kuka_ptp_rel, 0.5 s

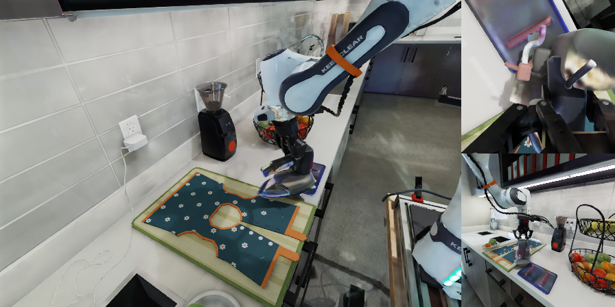R joints 10 -1 -19 -136 -10 125 -60, 437 -95 162, -18 -10 -98, -83 56 10, 36. Camera 301 537 603, 43 -72 -54, -88 -47 -7

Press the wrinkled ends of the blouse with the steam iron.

PTP_REL {A1 -5.18, A2 1.35, A3 -7.73, A4 -0.12, A5 -3.76, A6 7.18, A7 -31.02}
GRIP(0.0)
